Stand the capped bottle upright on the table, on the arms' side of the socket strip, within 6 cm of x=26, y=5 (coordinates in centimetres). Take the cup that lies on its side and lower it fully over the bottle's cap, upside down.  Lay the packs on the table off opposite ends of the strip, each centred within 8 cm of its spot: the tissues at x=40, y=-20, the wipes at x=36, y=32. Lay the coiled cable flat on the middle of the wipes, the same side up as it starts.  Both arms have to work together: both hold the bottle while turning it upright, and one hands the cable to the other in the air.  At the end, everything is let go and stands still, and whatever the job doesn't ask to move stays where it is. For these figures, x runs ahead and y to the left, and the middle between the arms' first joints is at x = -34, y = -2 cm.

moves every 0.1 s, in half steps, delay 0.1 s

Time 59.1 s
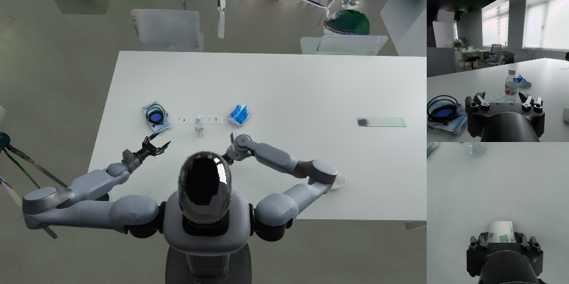C562 R503833384460592504592539510060e611751336 L439794414562521576577501437079e355718297

R500498502502500500490
R500500500500500500495
R500500500500500500495
R500500500500500500495
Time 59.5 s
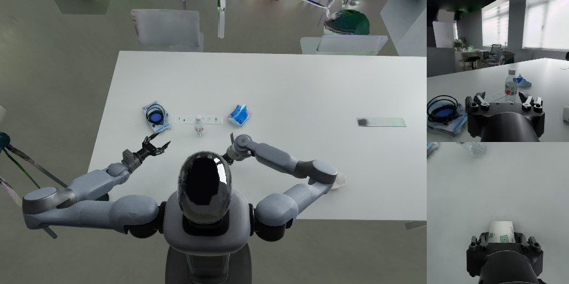C562 R503833384460592505592539510058e611751336 L439794414562521576577501437079e355718297

R500476502500500500505
R500452502
R495420516512500501500
R490404525522500502500
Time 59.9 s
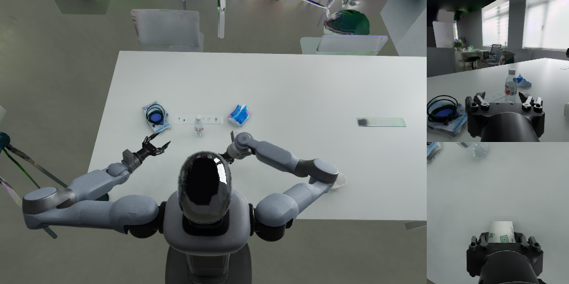C562 R503829384461592504592539509058e612749337 L439794414562521576577501437079e355718297

R482408531536500503500e520466494
R479422538546502502500e519476489
R476438530546500504500
R476448528546500504500
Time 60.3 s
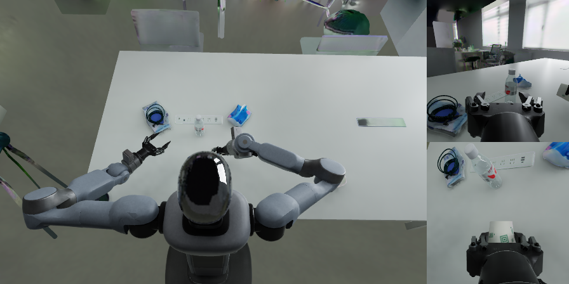C562 R501810394460586532591536518058e616744335 L439794414562521576577501437079e355718297

R478458528546502504500
R476462526544502505500
R478466524544502505500
R478464528544502505500
